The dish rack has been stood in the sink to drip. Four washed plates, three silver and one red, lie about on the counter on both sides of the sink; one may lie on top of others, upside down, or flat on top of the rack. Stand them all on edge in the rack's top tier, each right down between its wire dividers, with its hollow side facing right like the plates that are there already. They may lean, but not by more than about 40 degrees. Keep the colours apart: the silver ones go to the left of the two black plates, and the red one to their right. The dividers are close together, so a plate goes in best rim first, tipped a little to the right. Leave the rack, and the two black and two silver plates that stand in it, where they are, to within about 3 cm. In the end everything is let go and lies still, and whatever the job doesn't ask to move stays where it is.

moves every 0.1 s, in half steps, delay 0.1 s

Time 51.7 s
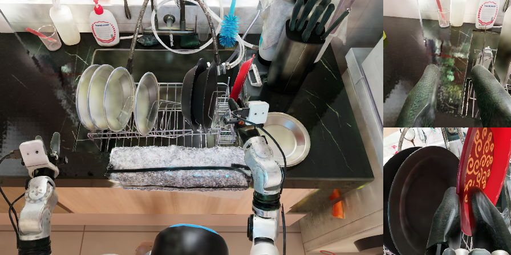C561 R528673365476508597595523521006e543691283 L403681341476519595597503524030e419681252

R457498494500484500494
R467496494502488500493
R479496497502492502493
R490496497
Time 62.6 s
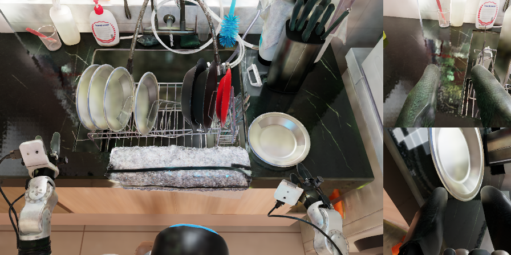C561 R571700325489545589525415546030e575677238 L403681341476519595597503524030e419681252

R495548523501480462500
R493546525500484468500
R493540527499488478500
R493534525498490484500
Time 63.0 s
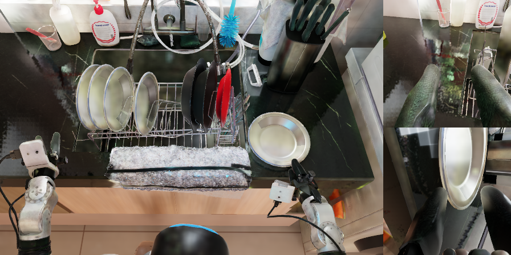C561 R571706331490545589502411545030e575679243 L403681341476519595597503524030e419681252

R494526515499494490500
R494518513499496494500
R492510515
R492506519
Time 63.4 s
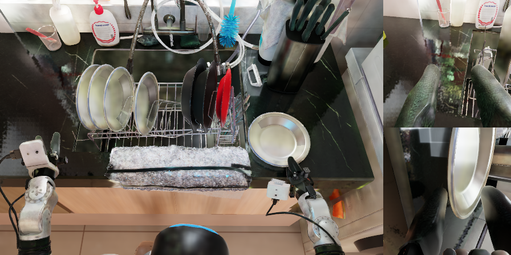C561 R570709334490545588494411545030e574681247 L403681341476519595597503524030e419681252

R492508517
R494508515
R494508517
R494506513
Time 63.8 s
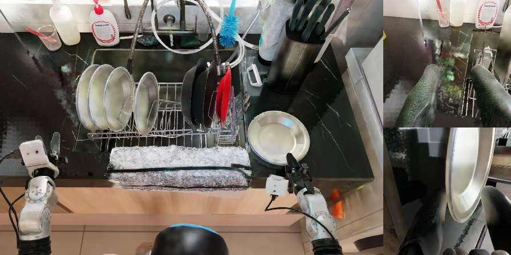C561 R570710337490545589494411545030e574682250 L403681341476519595597503524030e419681252

R493504507
R492502503
R492500503
R492500503
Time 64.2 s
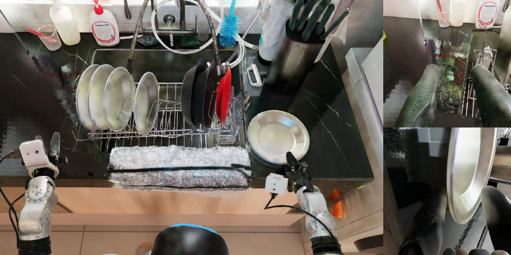C561 R570711338490546588494411545030e573682251 L403681341476519595597503524030e419681252

R492498503
R494500501
R496500501
R496498501
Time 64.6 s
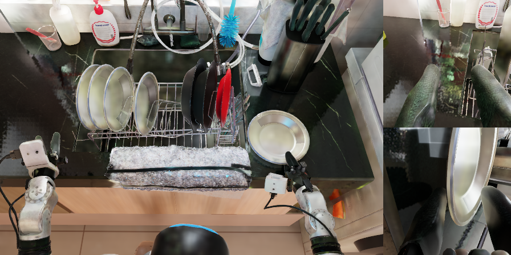C561 R570711338490546588494411545030e573682251 L403681341476519595597503524030e419681252

hold
hold
hold
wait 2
R500500500500500500469
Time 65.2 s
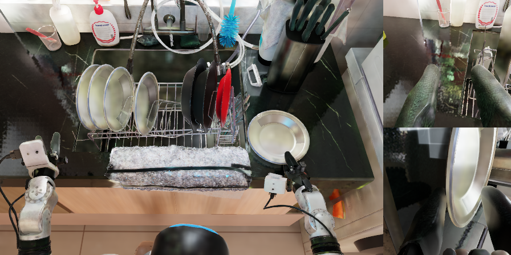C561 R569711338489546588494411545030e573682251 L403681341476519595597503524030e419681252

R500500500498500500469
R500500500500500500482
R500500500500500500495
R500500500500500500495
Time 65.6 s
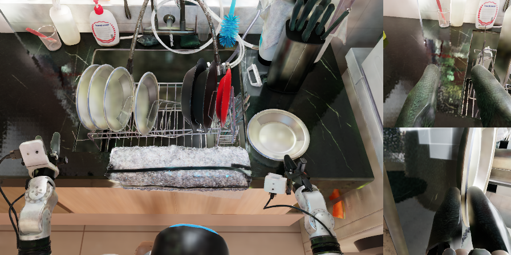C561 R569711338489546588494411546005e573682251 L403681341476519595597503524030e419681252

R500500500500500500495
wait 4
R495470495500502516495
R489440489500504532495
R476408483504502544495
R465390482508502547495
